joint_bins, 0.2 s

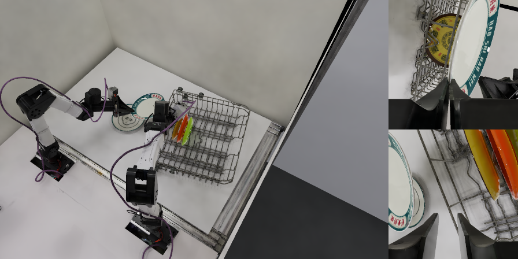R joints 26 89 73 -29 4 42, 380 -114 193, 68 25 -69, -13 -88 -45, 23. L joints -13 100 35 47 30 -88, 380 102 126, 69 -67 -27, 27 -10 96, 3. Camera -151 -598 1257, 45 28 -85, 53 -85 0

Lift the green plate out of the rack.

134 127 122 131 153 113 70 144 120 127 104 142 153 0
